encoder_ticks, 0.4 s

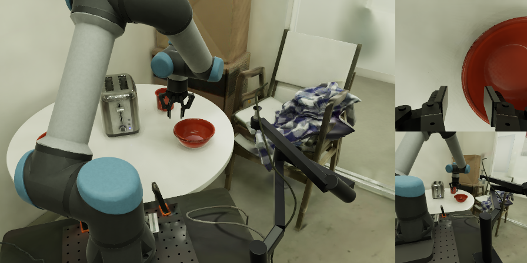R joints -218 -51 95 -132 -86 -28, 599 -276 138, 2 8 -100, -17 -98 -8, 36. Camera -537 -5 834, 79 -25 -55, -30 -95 1
-433,1468,3128,546,1067,1725,36

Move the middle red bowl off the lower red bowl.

-460,1547,3110,536,1146,1692,36
